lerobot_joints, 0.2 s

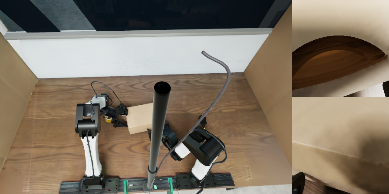R joints 36 99 14 57 9 6, 303 -57 57, 80 40 -46, 44 -90 -1, 88. L joints 0 130 84 -55 54 101, 370 110 43, -12 -80 -58, -99 12 4, 89. Camera -119 28 1008, 56 -4 -83, -5 -100 1
{"right_j1.pos": 36.2, "right_j2.pos": 98.7, "right_j3.pos": 14.3, "right_j4.pos": 57.3, "right_j5.pos": 9.0, "right_j6.pos": 5.8, "right_grip.pos": 95, "left_j1.pos": -0.4, "left_j2.pos": 130.2, "left_j3.pos": 84.5, "left_j4.pos": -55.1, "left_j5.pos": 54.3, "left_j6.pos": 101.2, "left_grip.pos": 95}

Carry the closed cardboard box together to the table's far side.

{"right_j1.pos": 37.3, "right_j2.pos": 86.8, "right_j3.pos": 18.3, "right_j4.pos": 47.7, "right_j5.pos": 4.7, "right_j6.pos": 5.8, "right_grip.pos": 94, "left_j1.pos": -3.0, "left_j2.pos": 123.9, "left_j3.pos": 85.7, "left_j4.pos": -61.2, "left_j5.pos": 60.5, "left_j6.pos": 100.3, "left_grip.pos": 95}
